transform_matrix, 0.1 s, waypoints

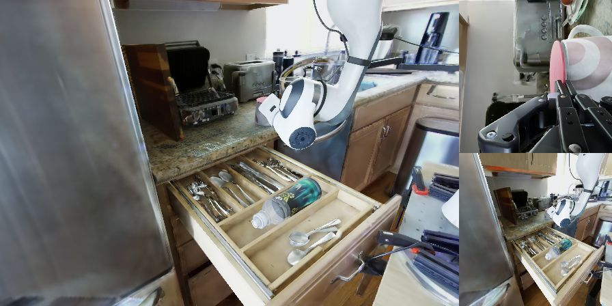R 621 -93 98, 72 -70 0, 0 0 -100, 4. Camera 152 650 340, 61 -65 -46, -74 -67 -4
matrix: -0.697 0.001 0.717 0.621 -0.717 0.005 -0.697 -0.093 -0.004 -1.000 -0.003 0.098; gripper: 0.004

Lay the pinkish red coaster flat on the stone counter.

matrix: -0.698 0.001 0.716 0.613 -0.716 0.005 -0.698 -0.086 -0.004 -1.000 -0.003 0.117; gripper: 0.000
